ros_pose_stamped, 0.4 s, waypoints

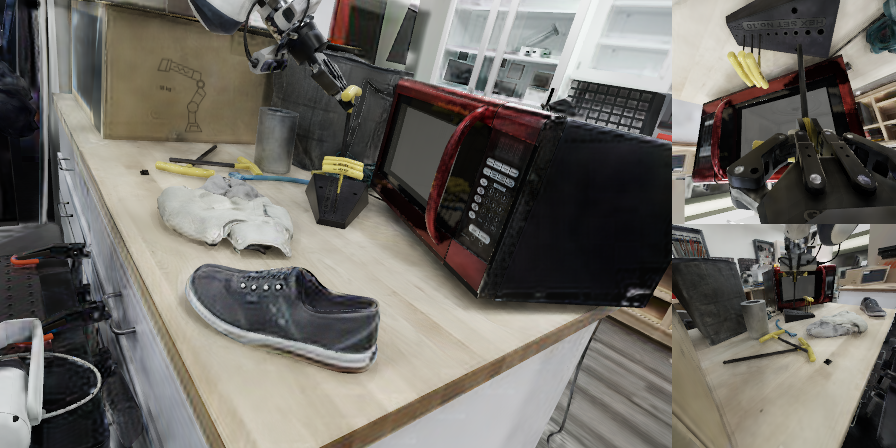R 686 14 223, 50 -53 -68, 76 65 5, 13. Camera 136 -659 303, 61 70 -37, 79 -59 18
pose: {position: {x: 0.6855, y: 0.0137, z: 0.2231}, orientation: {x: 0.389, y: 0.830, z: -0.147, w: 0.371}}
gripper: {position: 0.0131}

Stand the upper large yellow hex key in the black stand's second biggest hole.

pose: {position: {x: 0.6954, y: 0.0214, z: 0.2045}, orientation: {x: 0.384, y: 0.835, z: -0.150, w: 0.365}}
gripper: {position: 0.0000}
